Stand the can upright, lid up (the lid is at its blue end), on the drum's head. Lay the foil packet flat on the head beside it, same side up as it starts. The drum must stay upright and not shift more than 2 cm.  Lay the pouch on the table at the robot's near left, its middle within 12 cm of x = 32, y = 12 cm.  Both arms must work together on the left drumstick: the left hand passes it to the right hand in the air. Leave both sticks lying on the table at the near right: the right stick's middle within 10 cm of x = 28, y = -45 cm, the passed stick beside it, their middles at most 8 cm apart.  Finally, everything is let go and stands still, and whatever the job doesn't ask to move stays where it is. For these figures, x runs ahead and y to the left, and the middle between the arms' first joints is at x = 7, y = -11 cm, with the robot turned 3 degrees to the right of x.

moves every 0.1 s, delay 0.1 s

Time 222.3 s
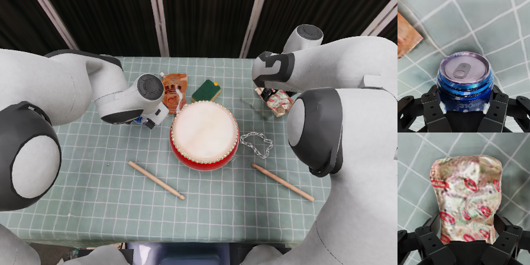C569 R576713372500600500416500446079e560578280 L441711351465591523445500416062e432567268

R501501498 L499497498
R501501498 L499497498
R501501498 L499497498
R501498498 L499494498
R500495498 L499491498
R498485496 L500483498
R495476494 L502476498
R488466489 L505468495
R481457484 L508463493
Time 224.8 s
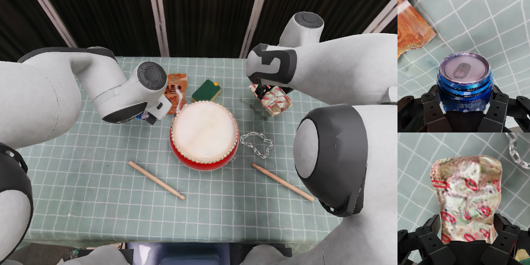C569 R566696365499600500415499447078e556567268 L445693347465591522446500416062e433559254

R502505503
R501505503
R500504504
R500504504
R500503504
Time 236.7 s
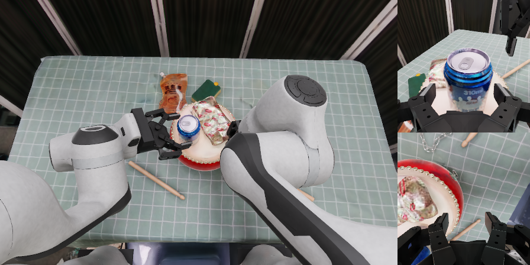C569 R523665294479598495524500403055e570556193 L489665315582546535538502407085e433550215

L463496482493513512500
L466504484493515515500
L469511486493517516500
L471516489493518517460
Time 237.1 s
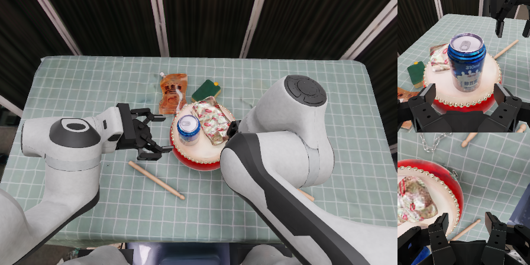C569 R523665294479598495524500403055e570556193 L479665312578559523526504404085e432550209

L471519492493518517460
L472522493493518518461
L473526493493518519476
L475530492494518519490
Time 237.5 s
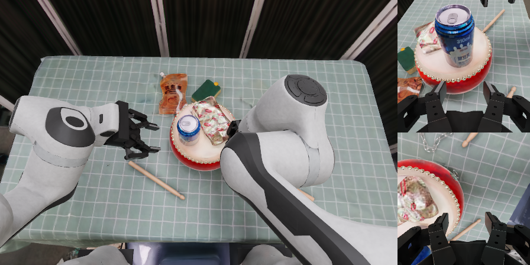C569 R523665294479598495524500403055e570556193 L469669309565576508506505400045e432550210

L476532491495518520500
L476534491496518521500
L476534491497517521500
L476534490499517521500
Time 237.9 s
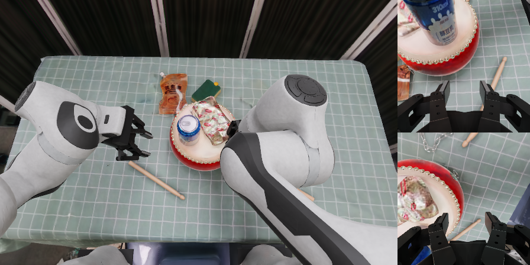C569 R523665294479598495524500403055e570556193 L463676306551586498489504401045e433550212

L475534489500517521500
L475535487501517521500
L474536485502517521500
L480528487500512515500
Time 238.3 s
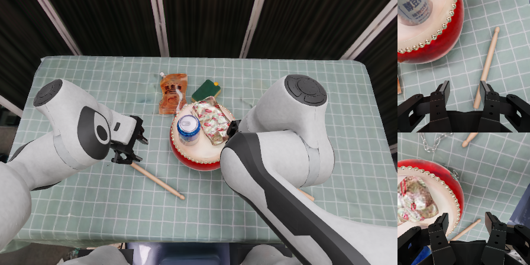C569 R523665294479598495524500403055e570556193 L456683304531595495470504405045e434550215

L482527487501510514500
L482525488501510513500
L482525489501510513500
L486521490500507510500
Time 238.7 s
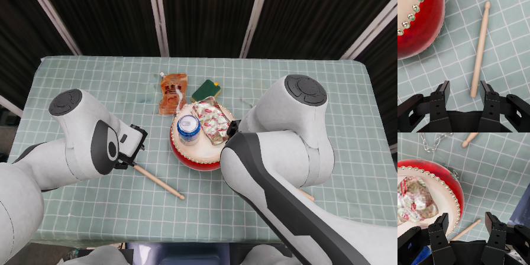C569 R523665294479598495524500403055e570556193 L452689302517598496459504409045e436550216

L489520491500506509500
L490519492500505508500
L490519493500505508500
L491519492499505507500
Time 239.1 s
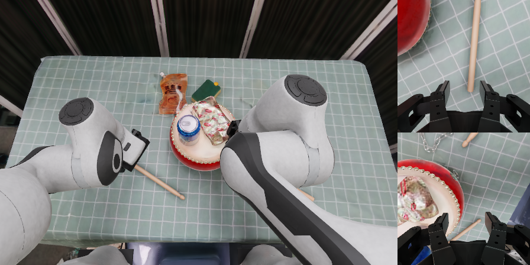C569 R523665294479598495524500403055e569556193 L450692300509600499452503412045e437550216

L491518493499504506500
L492518493499504506500
L493518494499504506500
L495516494499502505500
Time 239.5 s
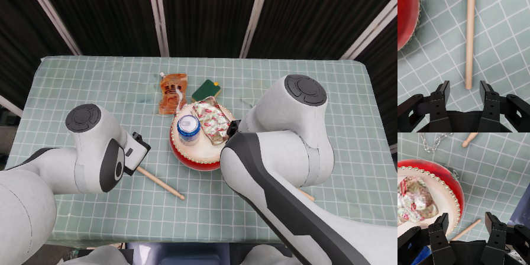C569 R523665295479598495524500403055e569556193 L448694300504600501447503415045e437550217

L497514494498501503500
L497512494497500502500
L497510495497500502500
L497510495497500502500
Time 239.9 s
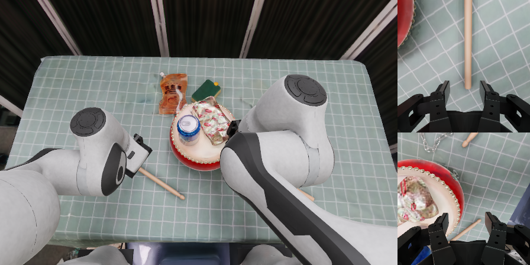C569 R523665295479598495524500403055e569556193 L448695299501600502446502416045e437550219

L497510495497500501500
L498509496
L499507497
L499504499
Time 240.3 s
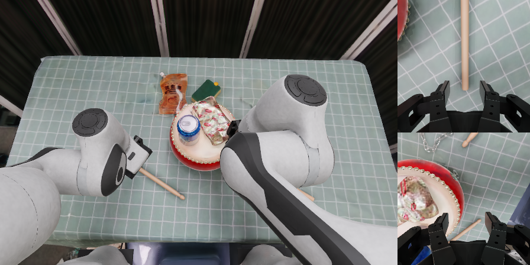C569 R523665295479598495524500403055e569556193 L447698298500600500446500416045e437550221

hold
L500498502
L500497502
L500497502
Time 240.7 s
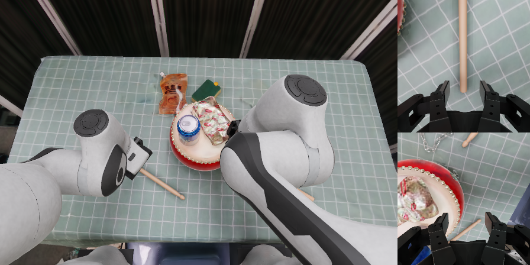C569 R523665295479598495524500403055e569556193 L447698298500600499446499416045e437550222

L500497502
L500497502
L500497502
L499498501
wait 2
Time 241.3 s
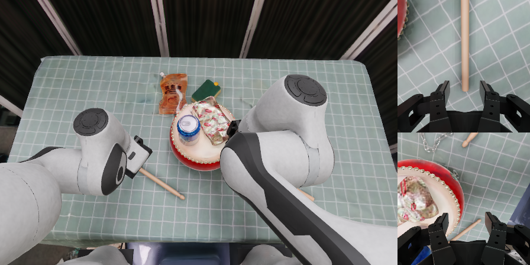C569 R523665295479598495524500403055e569556193 L447698299501600500446500416045e437550222

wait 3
L500502498
L500505498
L500513498
L500521499
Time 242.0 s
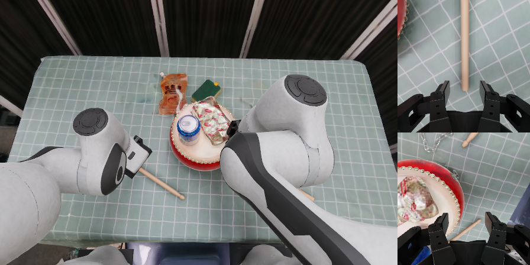C569 R523665295479598495524500403055e569556193 L447698299500600500446500416045e437550223

L500530499
L501536498
L502536497
L505533497
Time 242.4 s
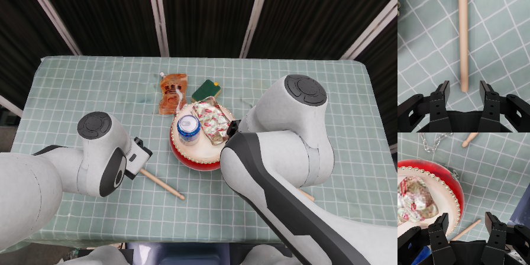C569 R523665295479598495524500403055e569556193 L445704299498600500445499416045e435551230

L506526498
L506520500
L506514502
L505510504
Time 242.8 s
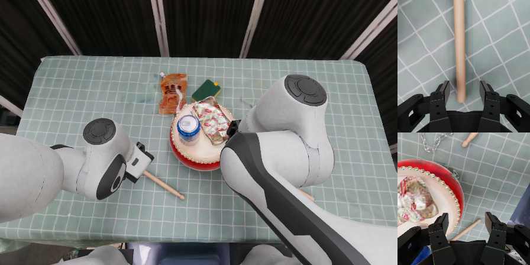C569 R523665295479598495524500403055e569556193 L446709297499600499445499416045e433553238

L504508504
L504507504
L504507503
L504506503
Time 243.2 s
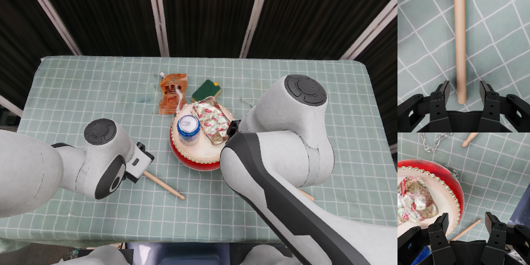C569 R523665295479598495524500403055e569556193 L446710298498600499445499416045e432553240

L505506503
L504506502
L503505501500499499460
L502503501500499500460
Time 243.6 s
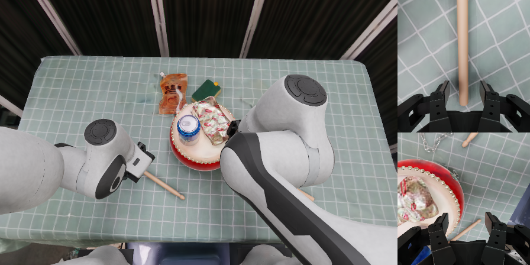C569 R523665295479598495524500403055e569556193 L447711298500600500446500416045e431553242

L500501501500499500460
L499499501500500500470
L499498500501500500484
L499499499500500500486
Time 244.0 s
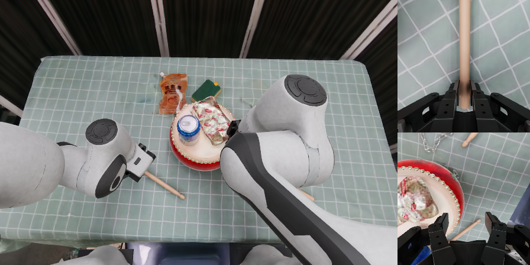C569 R523665295479598495524500403055e569556193 L447712299500600499447500415015e431554244

L499499499500500500486
L499499498500500500486
L499499498
L499499498
L499499498
L499499498
L500494498
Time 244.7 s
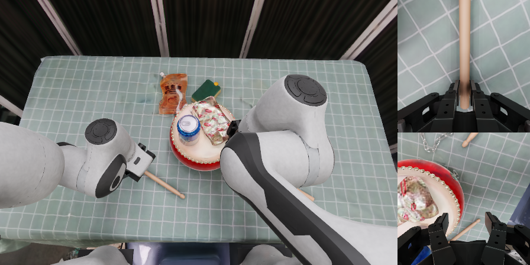C569 R523665295479598495524500403055e569556193 L447712299501600500447500415015e431554243

L502490497500500500490
L507478494500496500490
L511468491499492500490
L518459487499487499490
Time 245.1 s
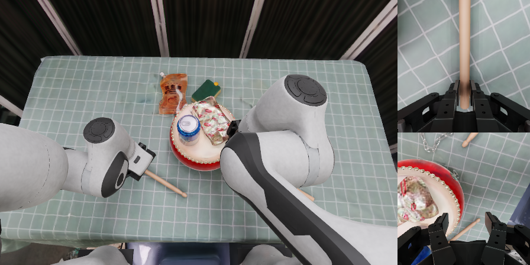C569 R523665295479598495524500403055e569556193 L449710298504600498452500412015e433553239

L525453484499483499490
L532455483500482498490
L535459481500481498490
L537466481500479498490
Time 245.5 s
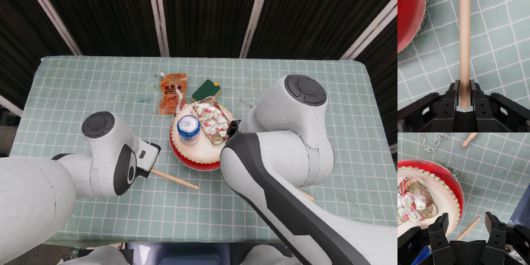C569 R523665295479598495524500403055e569556193 L457700296508600497465500406015e438551225

L538471481499478498490
L539475482499478497490
L540477483499478496490
L541476484499478496490
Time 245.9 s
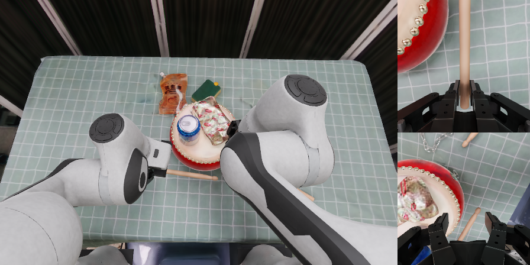C569 R523665295479598495524500403055e569556193 L468692292513599499486500401015e440551211

L542474485499478496490e504508456
L540468487500479496490e503511448
L538461489500479496490
L530455491501482497490
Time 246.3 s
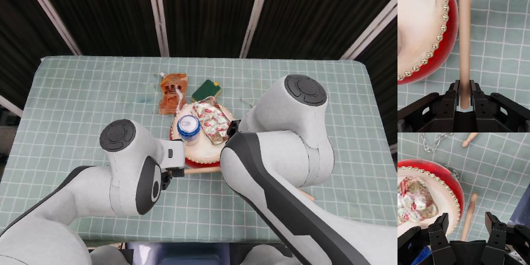C569 R523665295479598495524500403055e569556193 L480687288518598501507499400015e440553201

L523452493501485497490
L514458494501490498490
L508466494501493499490
L504478495500496500490
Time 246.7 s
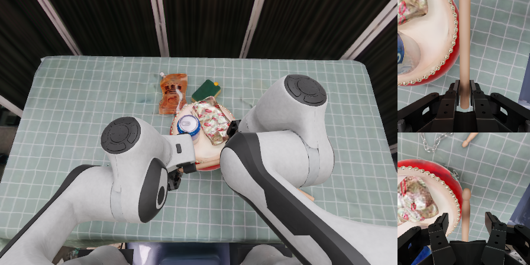C569 R523665295479598495524500403055e569556193 L486675287520598504520500402015e440556188

L503487495500497500490
L503492495
L502495495
L502495495
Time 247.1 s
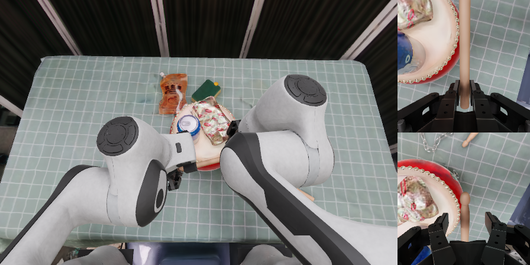C569 R523665295479598495524500403055e569556193 L487672287520598506521501402015e440558184

L502495495
L502495496
L502495497
L500496499
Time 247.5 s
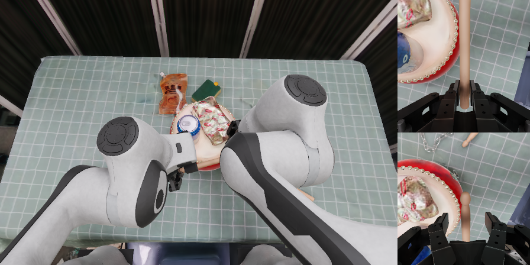C569 R523665295479598495524500403055e569556193 L487672286521598505523500403015e439558183

L499497500
L498499501
L498501501
hold
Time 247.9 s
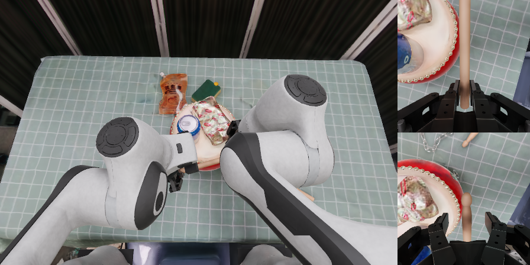C569 R523665295479598495524500403055e569556193 L487671286521598505523500403015e439559182

hold
hold
R500500500500500500460
R500500500500500500460
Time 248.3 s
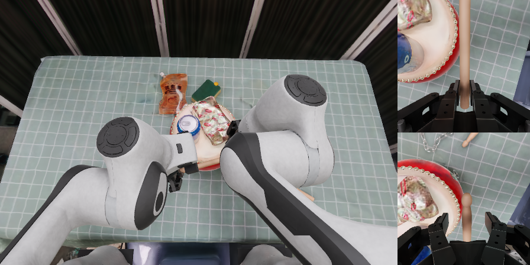C569 R523665295479598495524500403055e569556193 L487671286520598505523501403015e439559182

R500500500500500500460
R500500500500500500461
R500500500500500500475
R500500500500500500485
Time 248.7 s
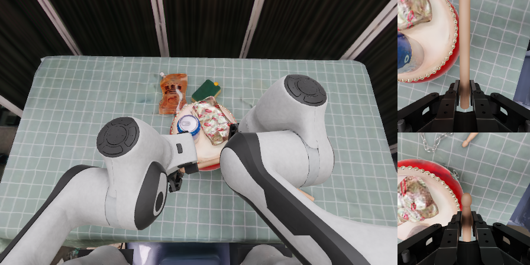C569 R523665295479598495524500403015e569556193 L487671286520598505523501403015e439559182

R500500500500500500485
R500500500500500500485
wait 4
L500501500499500500531
L500501500499500500531
L500501501499500500531
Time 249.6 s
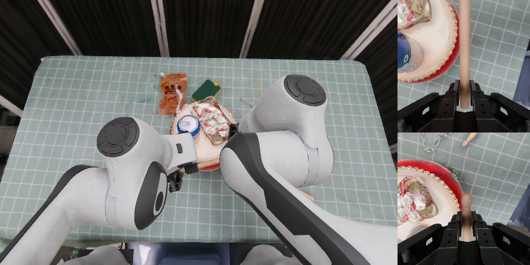C569 R523665294479598495524500403015e569556193 L487671286520598505523500403019e439559182

L500500501500500500522
L501498501500500500510
L502497502
L502496502
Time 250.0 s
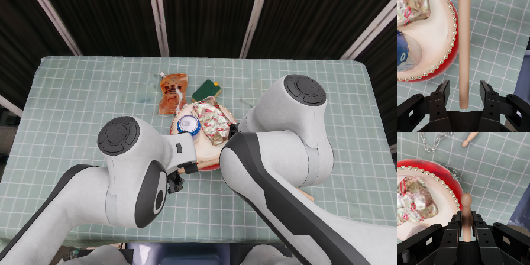C569 R523665294479598495524500403015e569556193 L487672286520598504523499403045e439559183

L502497501
L501498501
hold
hold
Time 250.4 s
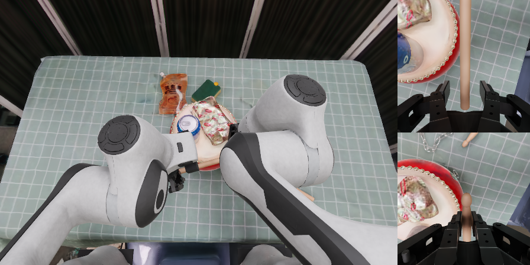C569 R523665294479598495524500403015e569556193 L487671286520598504523500403045e439559183

hold
L496496499
L493492498
R504499501 L486484500500502500500
R507498502 L479476502501503500500
R517496504 L473472510501506501500
R527494506500501501490 L470471517502508501500
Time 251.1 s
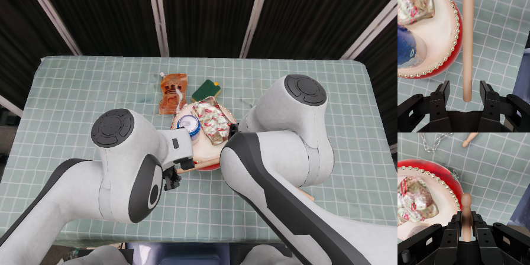C569 R524665295478598495523500403015e570556193 L484668287520598503522498403045e439559182

R540492508500502501490 L472477526502511501500
R549491508499503501490 L476485532501512501500
R553492505499504501490 L482494536500513501500
R554493503499506502490 L488502539498514501500
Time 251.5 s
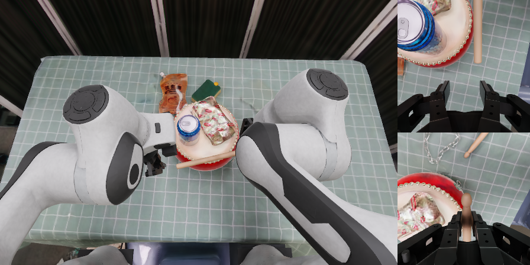C569 R532663298477597497518501402015e570556193 L474661295517598505514502401045e440559183

R553497500499506502490 L493508542497514501500
R552501496499507502490 L496512546497514500500
R550506493499507503490 L499515549497514500500
R549510491499507503490 L500517549498514499500
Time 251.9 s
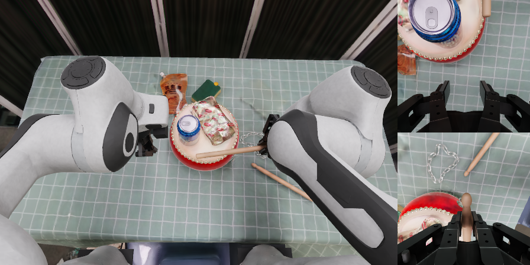C569 R547663301474597499508501400015e569556191 L469661307514599502503501400045e441554197

R548515488499507503490 L501518549498514499500
R547520487498507502490 L502518549499514500500
R546525486499508502490 L502518548500514500500
R545528486499508502490 L504517548500514500500
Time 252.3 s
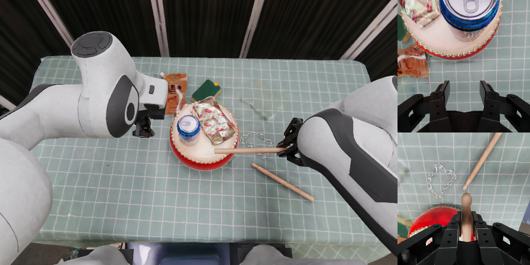C569 R560666299470596502497501400015e568557190 L467666320512599499491500400045e439551216

R545531486500508502490 L505518547500515500500
R544533486499508501490 L506518547500515500500
R544534485500508501490 L507518548500514499500
R543534484499507501490 L507519548500514499500
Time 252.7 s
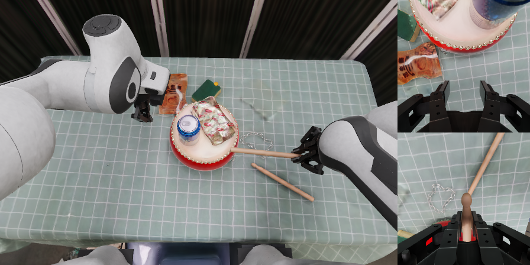C569 R572672297468594505485501401015e568556192 L465671333509600497479499402045e435552233

R541535483500507501490 L507519548501514499500
R540535482500508502490 L507519548501514499500
R538535480500508502490 L507519548501514499500
R535535478500509503490 L507519548501515500500
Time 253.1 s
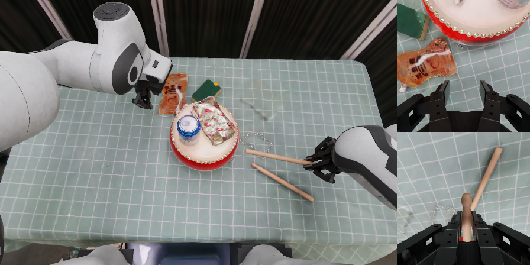C569 R584681293467594509476500403015e569554198 L464676346507600497468499405045e431556248

R529535474500509503490 L508519547501515500500
R525535471501509503490 L509519547501515500500
R513532467501509503490 L510519546500515500500
R502529464501509503490 L511518545500515500500
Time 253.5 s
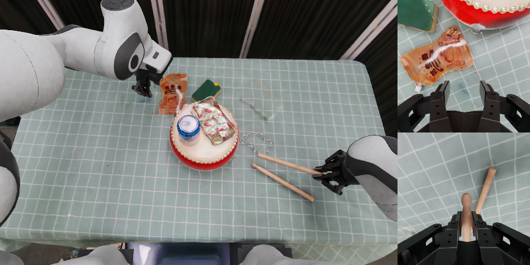C569 R593690287466593512465500406015e570553203 L462681360505600498456500410045e427562261

R488524462502510503490 L511517545500514501500
R477519462503510503490 L511517545500514501500
R472518465503509505490 L510517546500515501500
R475509476505506503490 L512511533500512500500
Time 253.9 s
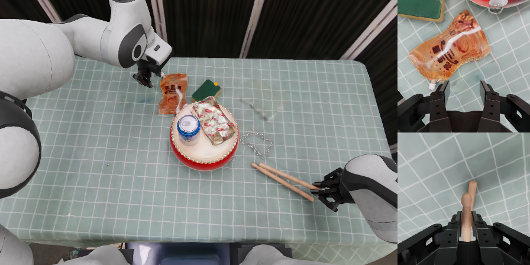C569 R592698276465593514455497411015e569553204 L461687373503600498446500416045e426571272

R482503487505504502490e450489534 L511511534500512500500
R490500492504502500490e443488547 L512506522500509500500
R493504489e444490556 L512501514500507500500
R491509485e448493561 L513497507500505500500
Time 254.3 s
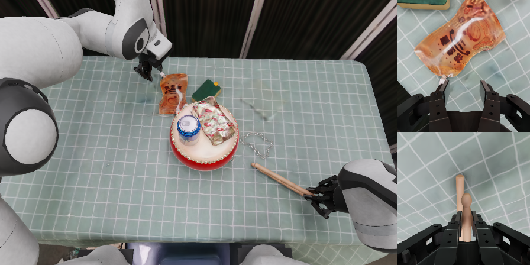C569 R588698274464591521450500413015e561551206 L460692382502600498440500420045e426578279

R487513483500501501490e449497567 L513495503500504500500
R484520482e457502575 L512499511500507501500
R482525482501502503490e460507579 L511503519500509501500
R482528483502503503490e462511582 L510508524501510501500
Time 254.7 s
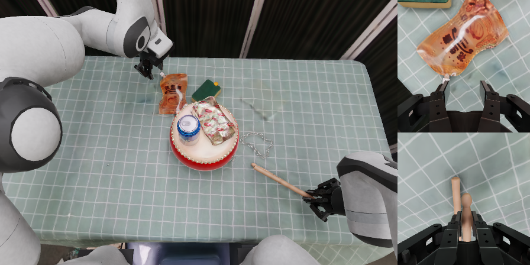C569 R587699272466592520449500414015e549550217 L461692384502600498438500422045e426580281

R483526485502502503490e467513574 L509508520501507500500
R485527487502502503490e486510561 L507510518500506500500
R488525489502502503490e501507547 L507509516500506500500
R491521492502501503490e513504532 L507506515500506500500
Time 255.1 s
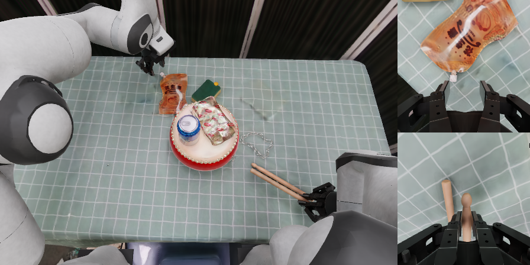C569 R584704270466592520447500415015e542551230 L461695389501600499434500425045e427584285

R493516495502500503490 L508505514500506500500
R494511500503500503490 L508504512500505500500
R495508504504500502490 L508502509501505500500
R497508505504499502490 L509502509501505500500
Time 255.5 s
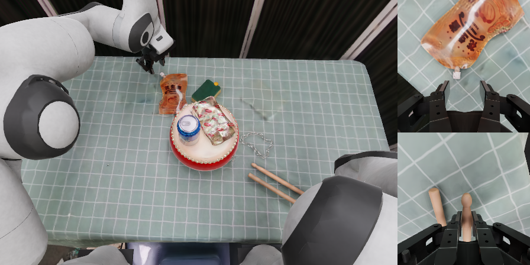C569 R583708267466592520446498416015e544553237 L461697392500600499431500428045e427588287

R498509505504499501490 L508502508501505500500
R498508505504499501490 L509501508501504500500
R498507505504500502490 L509500506500503500500
R498506505503500502490 L509499504
